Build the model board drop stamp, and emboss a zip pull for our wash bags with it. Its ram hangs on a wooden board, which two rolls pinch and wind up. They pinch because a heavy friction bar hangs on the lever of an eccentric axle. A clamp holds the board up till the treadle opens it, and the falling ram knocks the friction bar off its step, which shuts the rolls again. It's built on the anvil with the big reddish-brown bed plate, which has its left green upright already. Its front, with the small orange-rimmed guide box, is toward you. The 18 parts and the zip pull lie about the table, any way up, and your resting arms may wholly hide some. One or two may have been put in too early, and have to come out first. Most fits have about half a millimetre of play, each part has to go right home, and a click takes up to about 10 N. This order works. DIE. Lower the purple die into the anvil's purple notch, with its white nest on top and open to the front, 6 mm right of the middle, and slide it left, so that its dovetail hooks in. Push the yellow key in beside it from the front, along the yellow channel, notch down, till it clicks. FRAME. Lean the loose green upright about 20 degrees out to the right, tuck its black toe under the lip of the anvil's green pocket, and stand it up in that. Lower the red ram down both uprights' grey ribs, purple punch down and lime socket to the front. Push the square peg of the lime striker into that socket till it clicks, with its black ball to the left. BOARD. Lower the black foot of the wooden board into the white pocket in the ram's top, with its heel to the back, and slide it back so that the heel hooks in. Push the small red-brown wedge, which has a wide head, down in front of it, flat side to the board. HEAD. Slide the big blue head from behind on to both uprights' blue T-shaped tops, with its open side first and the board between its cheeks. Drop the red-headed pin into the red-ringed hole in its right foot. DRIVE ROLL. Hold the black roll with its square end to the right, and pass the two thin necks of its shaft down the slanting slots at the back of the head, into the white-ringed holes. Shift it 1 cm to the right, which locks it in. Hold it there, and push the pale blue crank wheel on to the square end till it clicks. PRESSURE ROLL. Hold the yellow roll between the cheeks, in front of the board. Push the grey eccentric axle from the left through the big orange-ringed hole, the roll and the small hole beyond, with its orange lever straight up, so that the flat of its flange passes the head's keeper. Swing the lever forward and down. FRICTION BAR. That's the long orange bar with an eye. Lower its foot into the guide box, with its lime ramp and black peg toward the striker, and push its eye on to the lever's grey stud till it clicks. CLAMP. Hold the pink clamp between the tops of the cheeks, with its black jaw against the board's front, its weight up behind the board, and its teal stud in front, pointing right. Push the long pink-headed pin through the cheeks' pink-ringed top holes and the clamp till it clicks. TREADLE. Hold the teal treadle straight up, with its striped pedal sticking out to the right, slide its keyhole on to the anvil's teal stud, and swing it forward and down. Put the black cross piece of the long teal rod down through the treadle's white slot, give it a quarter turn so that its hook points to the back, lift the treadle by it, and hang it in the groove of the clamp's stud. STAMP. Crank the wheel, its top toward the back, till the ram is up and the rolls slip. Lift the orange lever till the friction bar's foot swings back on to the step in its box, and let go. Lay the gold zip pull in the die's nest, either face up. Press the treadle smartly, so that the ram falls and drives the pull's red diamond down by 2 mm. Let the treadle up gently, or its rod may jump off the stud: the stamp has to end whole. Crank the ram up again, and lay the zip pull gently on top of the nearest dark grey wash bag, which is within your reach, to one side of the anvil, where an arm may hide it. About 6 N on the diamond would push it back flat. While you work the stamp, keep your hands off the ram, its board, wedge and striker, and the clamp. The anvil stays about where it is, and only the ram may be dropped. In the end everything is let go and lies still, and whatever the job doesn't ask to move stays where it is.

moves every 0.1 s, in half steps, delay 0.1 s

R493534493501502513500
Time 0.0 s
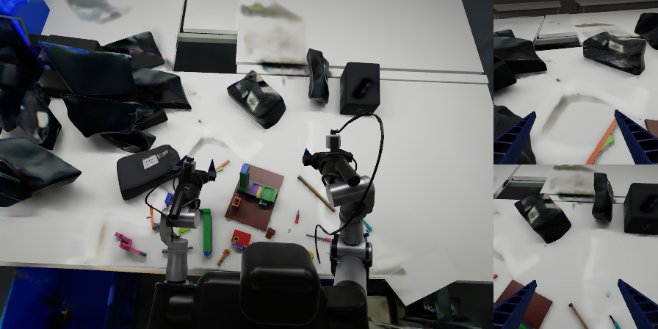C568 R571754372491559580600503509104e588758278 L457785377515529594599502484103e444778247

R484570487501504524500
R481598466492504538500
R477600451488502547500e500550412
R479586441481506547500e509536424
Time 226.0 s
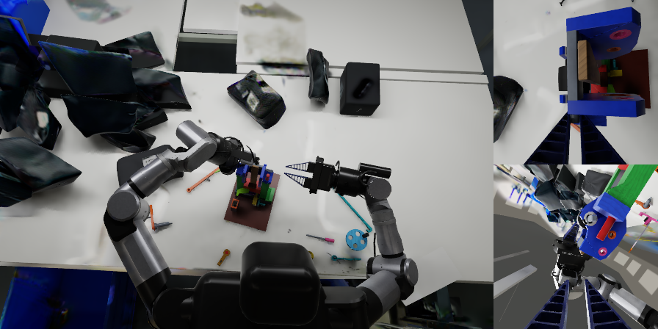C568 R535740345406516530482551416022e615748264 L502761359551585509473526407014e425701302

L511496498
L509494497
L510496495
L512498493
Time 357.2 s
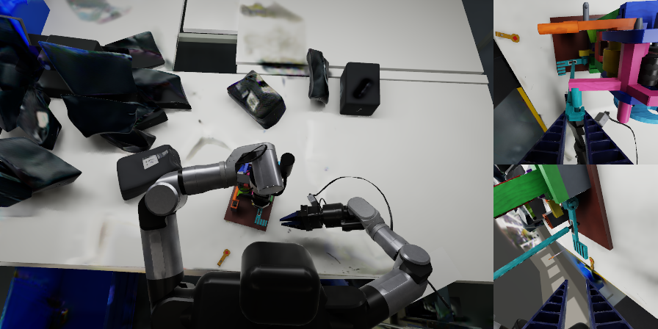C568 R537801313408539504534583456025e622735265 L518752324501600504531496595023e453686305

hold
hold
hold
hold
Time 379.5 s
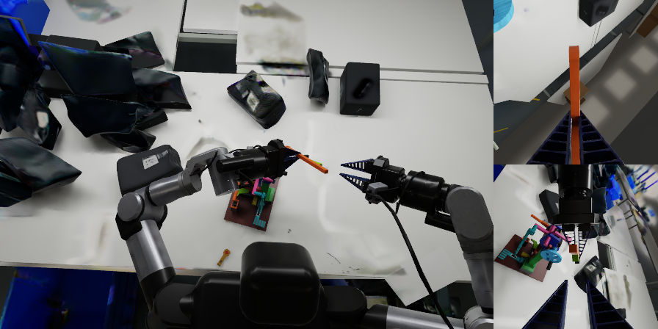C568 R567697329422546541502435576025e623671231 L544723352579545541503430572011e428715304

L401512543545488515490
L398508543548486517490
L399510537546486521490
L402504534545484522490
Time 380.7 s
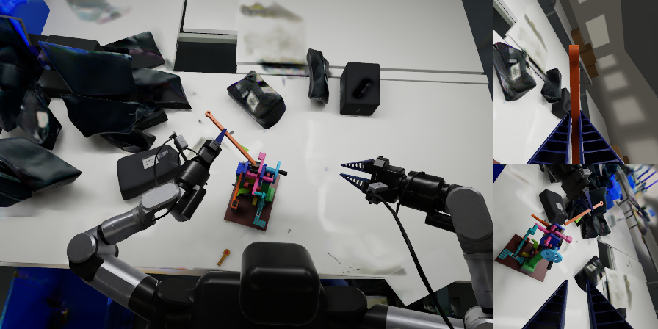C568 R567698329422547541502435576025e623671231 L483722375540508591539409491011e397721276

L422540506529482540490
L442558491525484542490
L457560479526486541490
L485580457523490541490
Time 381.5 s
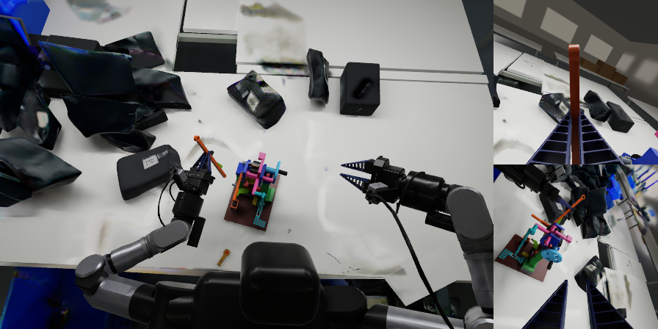C568 R567698329422547541502435576025e623671231 L470745362526488596586457471011e397742259

L533590416509490534490
L544572426508490532490
L554564432508492529490
L548538455505496518490
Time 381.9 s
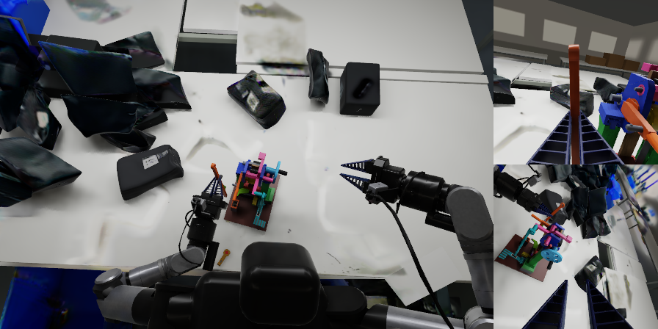C568 R567698329422547541502435576025e623671231 L479760346524486596595482474011e404756250

L540526476500500507490
L528508490
L524506492
L516502494502500501490
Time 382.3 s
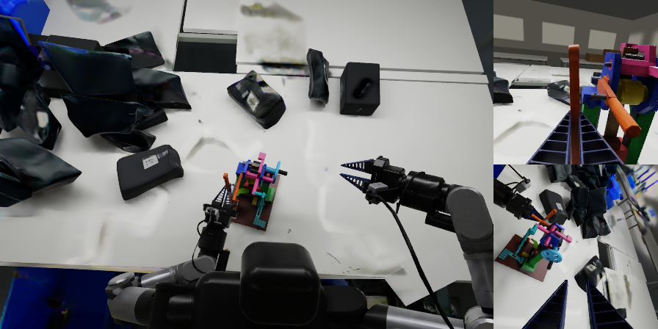C568 R567698329422547541502435576025e623671231 L487765341525486596596488474011e410762247

L509500497
hold
hold
hold
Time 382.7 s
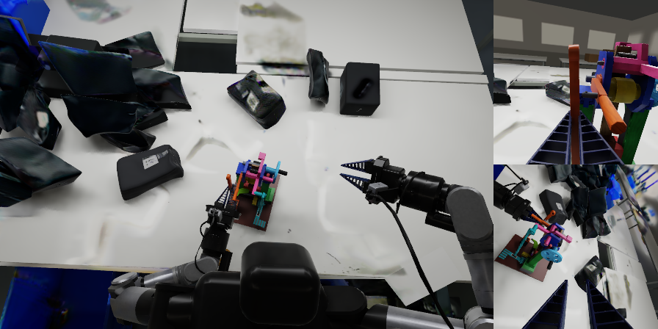C568 R567698329422547541502435576025e623671231 L489765341525486596596488473011e412764247

hold
L498504499503500499490
L499508497504500501490
L499512497504500501490
L499512497506500499490
L498516499
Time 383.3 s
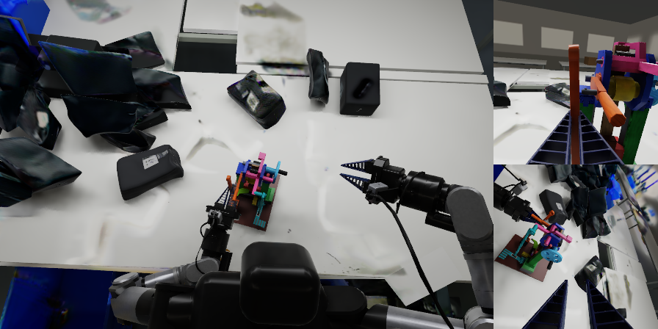C568 R567698329422547541502435576025e623671231 L489766340525482595596489473011e412764247

L500518500
L498512499
L499510497
L499514497
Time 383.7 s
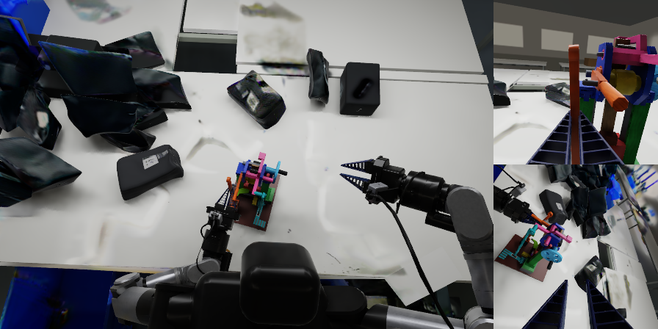C568 R567698329422547541502435576025e623671231 L489768340525481595596489473011e413765247

L501512498
L499512497
L499512497
L499514497
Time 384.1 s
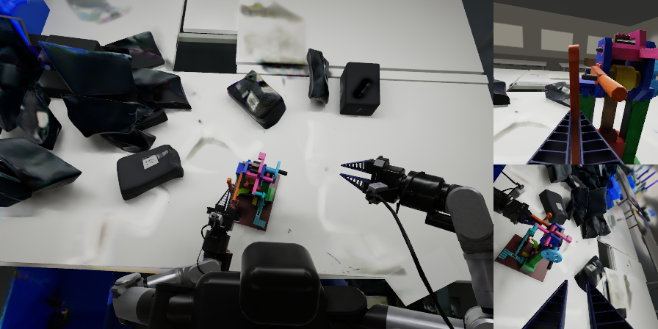C568 R567698329422547541502435576025e623671231 L490770340525481595596489473011e414765247

L501516498
L501516498
L499516497
L499514497
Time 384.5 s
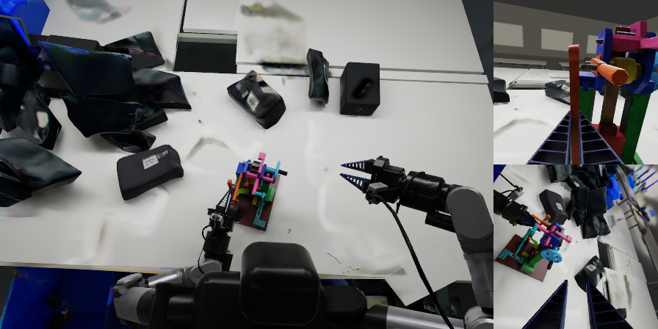C568 R567698329422547541502435576025e623671231 L490773339525481595596489473011e414766247

L499516497
L499514497
L501510498499500502490
L503504499499500504490
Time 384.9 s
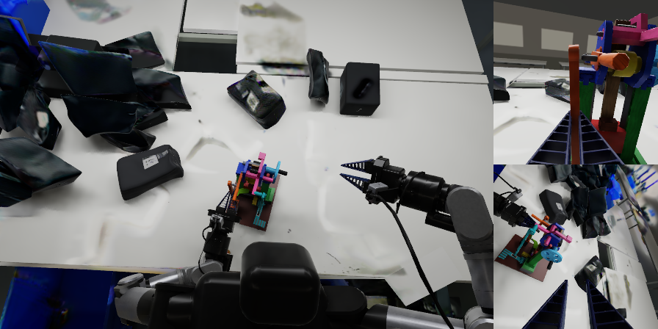C568 R567698329422547541502435576025e623671231 L490776339525481595596489473011e415766247

L504502498
L504502498501500503490
L504500498
L504500498501500503490
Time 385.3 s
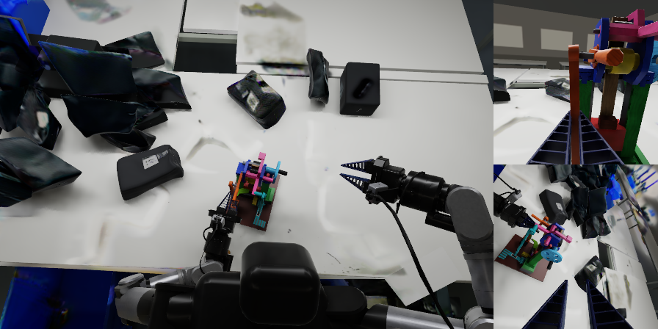C568 R567698329422547541502435576025e623671231 L491776339525481595596492473011e415766246

L506500499499500504490
L506500499499500504490
hold
hold
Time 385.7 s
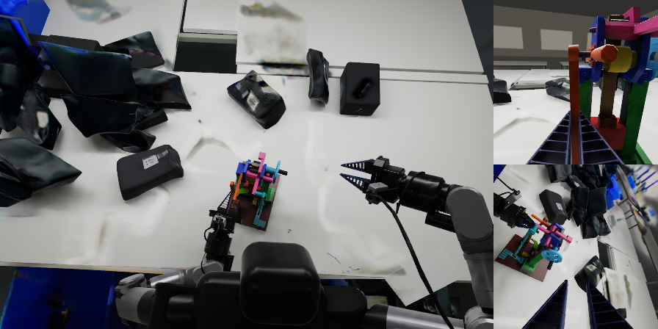C568 R567698329422547541502435576025e623671231 L491776339526482595596495473011e416767246

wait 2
L506500499502502501490
L507500497502502504490
L509500497503502507490
L512500496503502507490
L509500497501500506490
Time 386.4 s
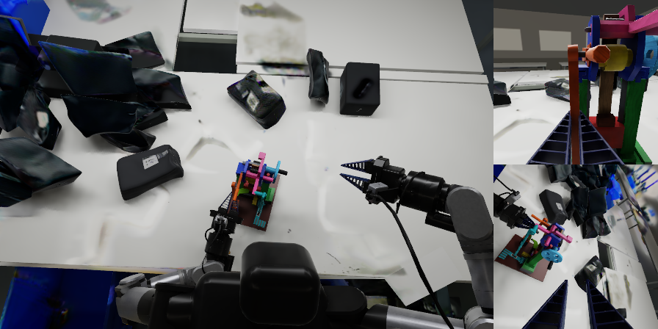C568 R567698329422547541502435576025e623671231 L492776338527482595596498472011e416767247

L508500498501500506490
L504500498
hold
hold
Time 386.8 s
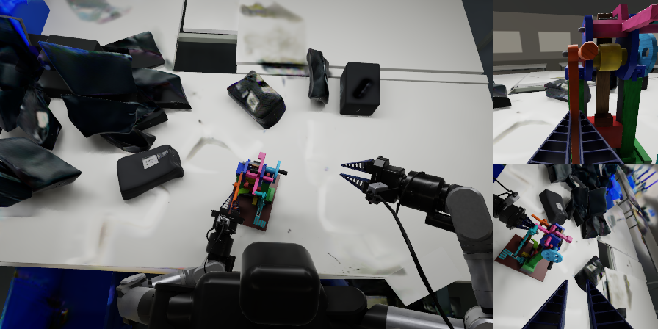C568 R567698329422547541502435576025e623671231 L494776338527482594596501472011e416767247

hold
L501502498500500500514
L501502498500500500512
L500500500500500500509
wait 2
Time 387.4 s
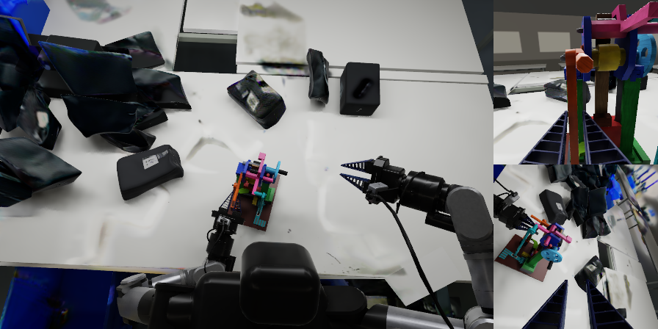C568 R567698329422547541502435576025e623671231 L494776338528482594596501472021e416767246

hold
L493506481
L488508464
L486512452
L486512452
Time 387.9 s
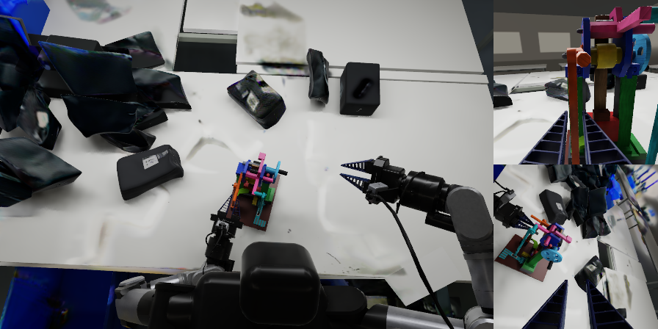C568 R567698329422547541502435576025e623671231 L492776333528481594596501472021e415767244

R499512502489504510500 L491508470
R498524503476510518500 L498504489
R498538503464514526500
R495540504461514530500
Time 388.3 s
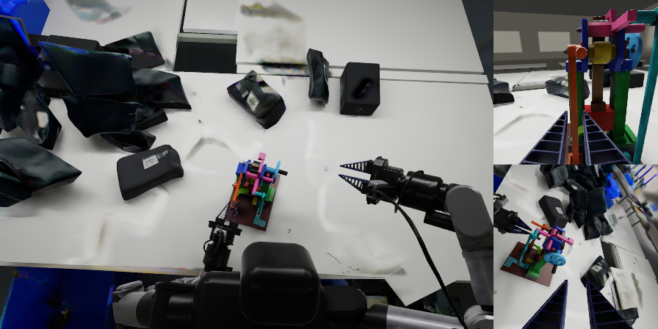C568 R567700329420544540511445583025e624672232 L491778329528482594596501472021e414766241

R497544505459514530500
R496544507457514529500
R496542507458514528500
R494540506458514528500
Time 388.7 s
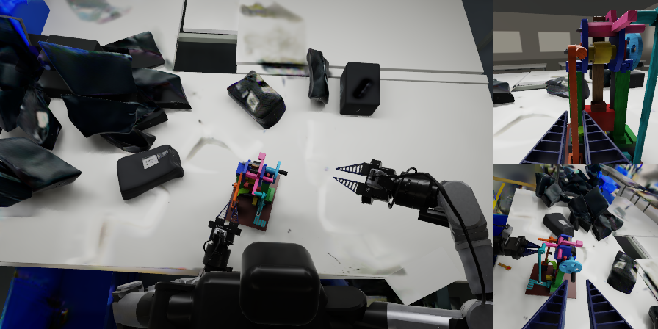C568 R566709330415537536529476593025e626676237 L491778329528482594596501472021e414766241

R493538507458516528500
R495540508456516527500
R493540507456514527513
R492540509458514525513
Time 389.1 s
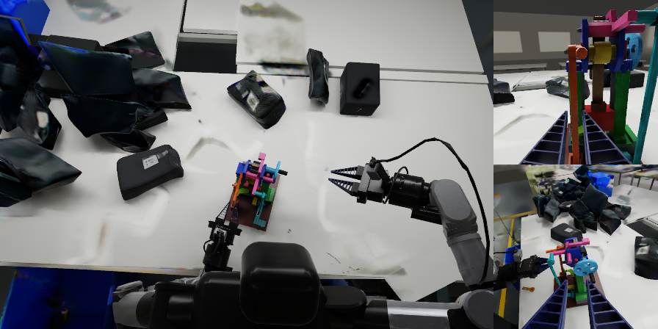C568 R564716331412531535540512591028e629682241 L491778328528482594596501472021e414766241

R491538511456514524507
R492538512456512524500
R492536512456512524500
R491538511456514524500
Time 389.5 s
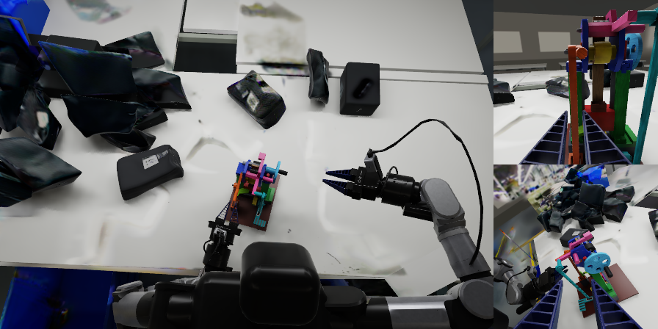C568 R562724333410526535543547577037e631690245 L491778328528482594596501472021e414766241

R488538511457514522500
R488538514455512521500
R488538514454512523500
R487538513454512523500
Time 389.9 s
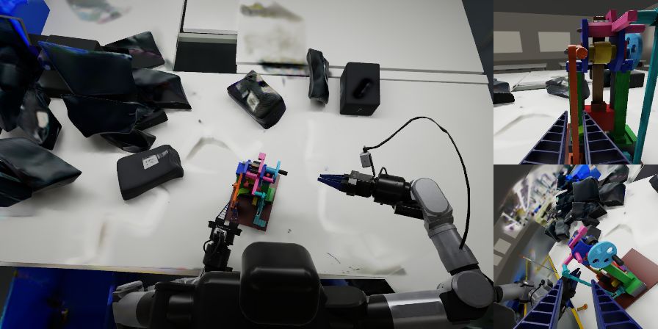C568 R560731336409523535539576552037e632698250 L491778328528482594596501472021e414766241

R486538515455512521500
R487538516455512521500
R487538516455512521500
R486540515454512523500
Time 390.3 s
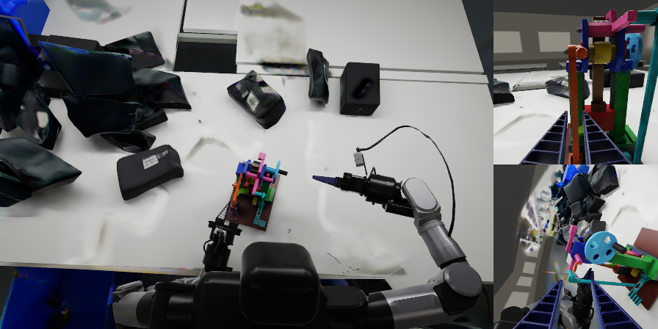C568 R557739338409520536529594520037e632705254 L491778328528482594596501472021e414766241

R485538516454512523500
R486540515454512520500
R486538515454512520500
R485540516454512520500
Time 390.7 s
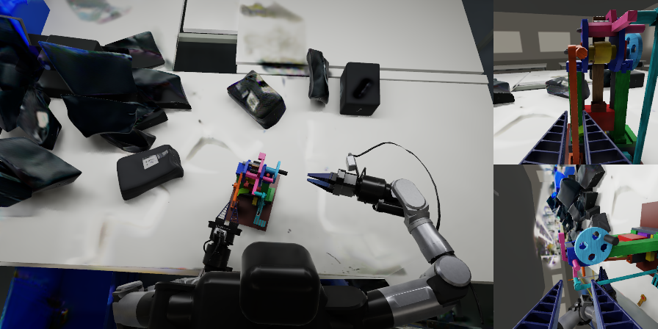C568 R554747341409518537514598485037e631712258 L491778328528482594596501472021e414766241

R485540516454512520500
R484540513455512521500
R484540513455512521500
R484542513453512522500
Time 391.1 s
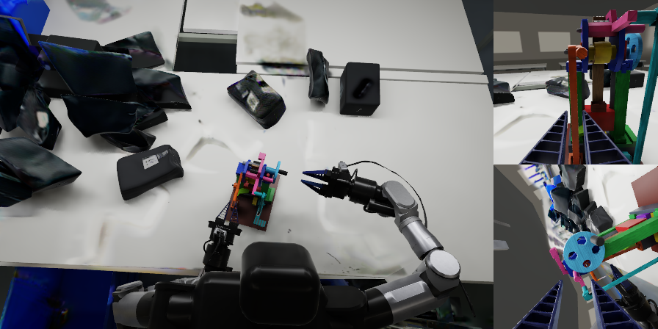C568 R551754344410517539497588453037e629717261 L491778328528482594596501472021e414766241

R485540516453512522500
R483540515454510520500
R485536512460508517500
R488532511466508516500
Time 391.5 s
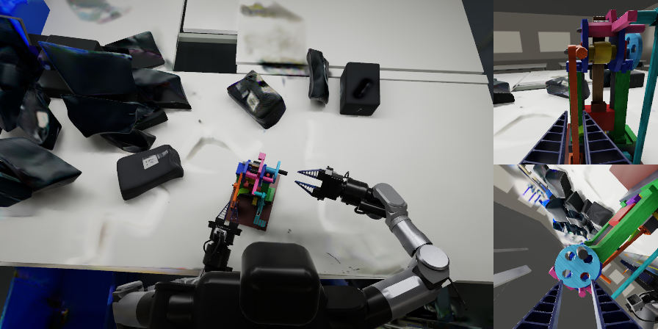C568 R548762347410517540480566428037e626723265 L491778328528482594596501472021e414766241

R492524509475506510500
R494516506483504508500
R498506503492502505500
R498504499
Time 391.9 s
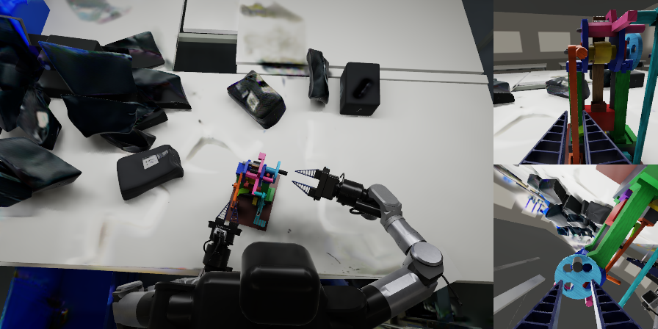C568 R546766349410517541473552419037e625725266 L491778328528482594596501472021e414766241

hold
hold
R521498490
R544494481
R557492478
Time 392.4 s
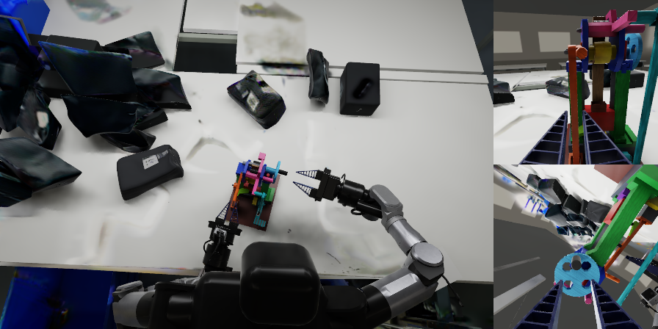C568 R549766347410517540473551419037e625724265 L491778328528482594596501472021e414766241

R557488478
R544490483
R529494488
R513496494
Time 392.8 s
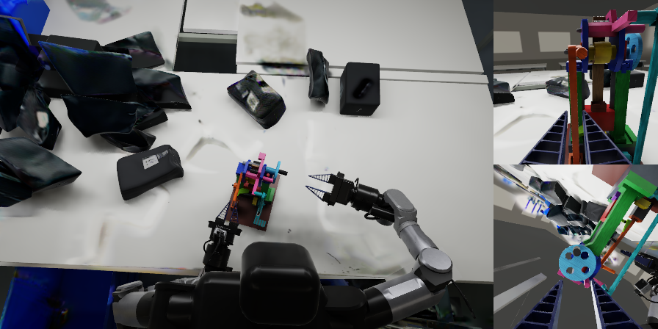C568 R559764343410517541473551418037e628721261 L491778328528482594596501472021e414766241

R506500499
hold
hold
R486466510
R472432517
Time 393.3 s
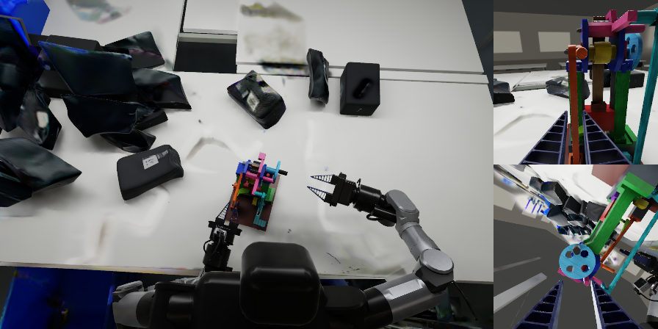C568 R560763343410517541473551418037e629720261 L491778328528482594596501472021e414766241

R457396522502496501500
R448384521
R453390517
R457406510504500501500
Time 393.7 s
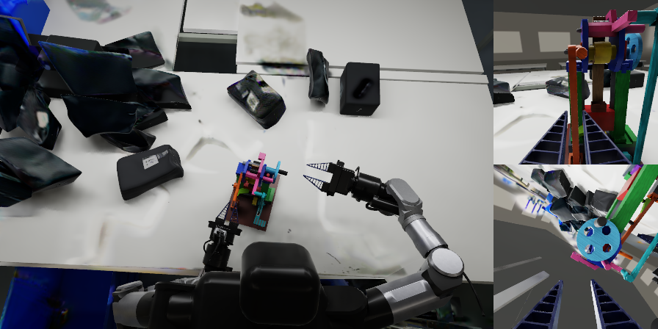C568 R552744347410517540473550418037e629711261 L491778328528482594596501472021e414766241

R470436506
R477452502
R490476501
R494492498
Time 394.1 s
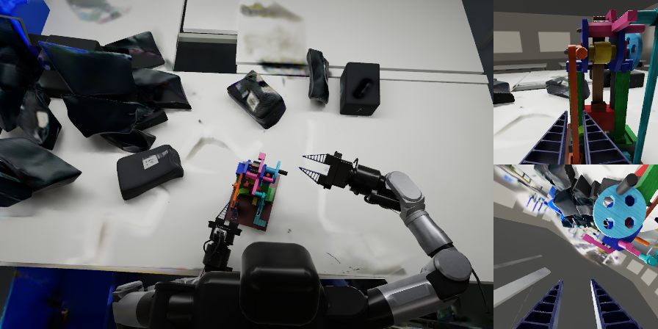C568 R547732349410516541472551419037e629706261 L491778328528482594596501472021e414766241

hold
hold
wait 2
R525520502507502490500
R552538508513504480500
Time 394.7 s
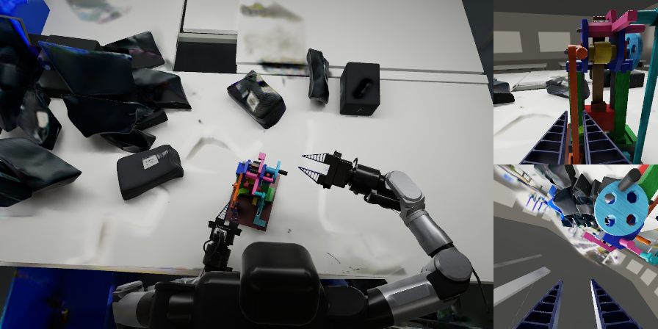C568 R547732349410517541473553419037e629705261 L491778328528482594596501472021e414766241

R581556512517506470500
R591566511518508464500
R597568513517512463500
R598566511517514463500
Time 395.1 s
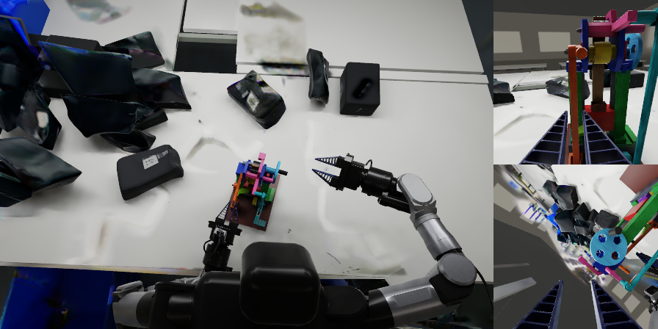C568 R562742351417530548483568428037e630703258 L491778328528482594596501472021e414766241

R602564509518516462500
R601562506518518462500
R600556496518516464500
R600552489519516467500
